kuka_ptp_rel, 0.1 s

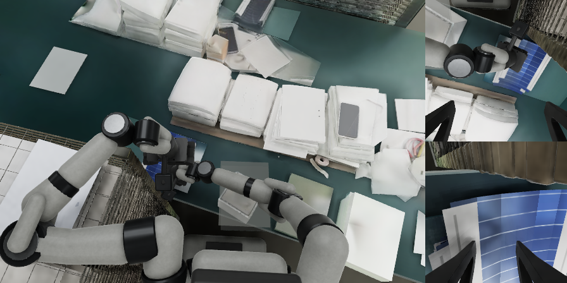R joints -28 -6 -72 -66 -60 -8 -44, 356 251 36, 8 49 -87, 26 83 49, 39. L joints -33 92 -8 -141 10 -51 -91, 304 184 389, 1 -4 -100, -3 100 -4, 89. Camera 25 52 1212, 38 2 -92, 5 -100 0

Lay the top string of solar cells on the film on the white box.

R: PTP_REL {A1 -0.13, A2 0.09, A3 0.01, A4 -0.20, A5 0.05, A6 0.02, A7 -0.05}
R: GRIP(39.8)
